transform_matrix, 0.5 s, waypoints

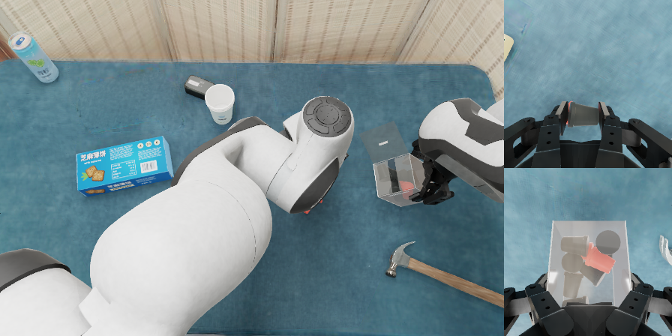R 547 -366 97, -1 26 -97, -100 -6 0, 76. L 550 -158 81, 10 -11 -99, 50 -85 15, 35. Camera 245 -27 865, 38 2 -93, 4 -100 0
right matrix: 0.061 -0.998 -0.011 0.547 -0.965 -0.062 0.255 -0.366 -0.255 -0.005 -0.967 0.097; gripper: 0.076
left matrix: 0.858 0.503 0.103 0.550 0.513 -0.852 -0.110 -0.158 0.033 0.147 -0.989 0.081; gripper: 0.035

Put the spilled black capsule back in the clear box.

right matrix: 0.061 -0.998 -0.011 0.547 -0.965 -0.061 0.255 -0.366 -0.255 -0.005 -0.967 0.097; gripper: 0.035
left matrix: 0.976 0.137 0.169 0.538 0.184 -0.934 -0.305 -0.185 0.116 0.329 -0.937 0.122; gripper: 0.000
